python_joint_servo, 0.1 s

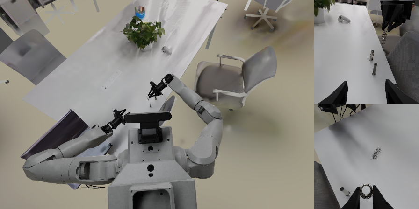R joints -52 -31 62 70 -31 -7 80, 598 4 212, -37 80 -48, 93 35 -13, 15. L joints 15 75 -60 -120 59 -19 -8, 467 188 209, 76 -63 -16, -62 -78 11, 46. Camera -122 -24 1362, 48 -2 -88, -7 -100 -2
right.servo_j([-0.908, -0.534, 1.090, 1.227, -0.537, -0.129, 1.391])
right.gripper.move(0.015)
left.servo_j([0.266, 1.306, -1.044, -2.100, 1.034, -0.327, -0.139])
left.gripper.move(0.046)

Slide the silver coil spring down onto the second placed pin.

right.servo_j([-0.920, -0.566, 1.096, 1.207, -0.480, -0.045, 1.383])
right.gripper.move(0.008)
left.servo_j([0.307, 1.302, -1.020, -2.065, 1.087, -0.295, -0.052])
left.gripper.move(0.047)
